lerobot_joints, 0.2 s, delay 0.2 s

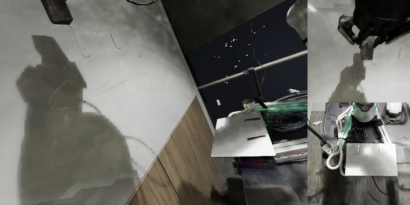R joints 10 -9 31 -93 -49 127 62, 561 352 756, 90 -7 -44, -7 -100 1, 50. Camera 238 599 437, 60 -78 -17, -76 -48 -45
{"j1.pos": 9.6, "j2.pos": -8.8, "j3.pos": 31.0, "j4.pos": -93.2, "j5.pos": -48.8, "j6.pos": 126.9, "j7.pos": 62.0, "grip.pos": 57}

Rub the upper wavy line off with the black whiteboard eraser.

{"j1.pos": 9.8, "j2.pos": -6.4, "j3.pos": 25.0, "j4.pos": -94.3, "j5.pos": -36.4, "j6.pos": 135.4, "j7.pos": 55.3, "grip.pos": 12}
